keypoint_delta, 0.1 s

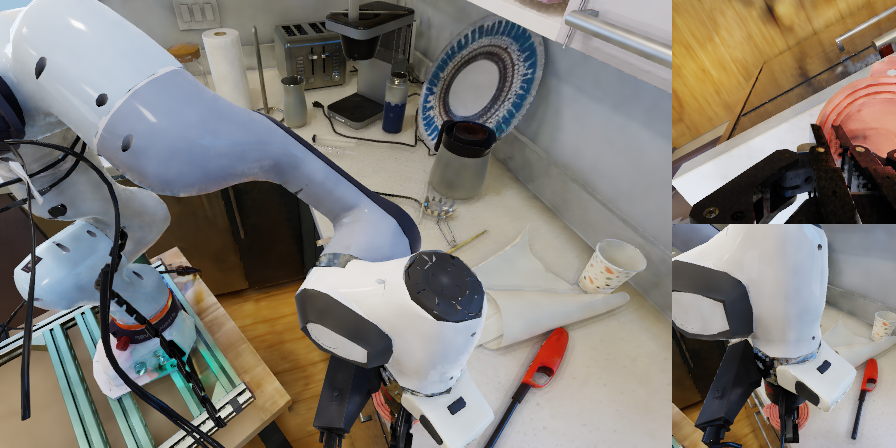R 95 585 170, 1 100 -1, 24 0 97, 10. Camera 658, 0 71 71, 100 0 0

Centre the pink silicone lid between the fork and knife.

R504499500501500512496500493
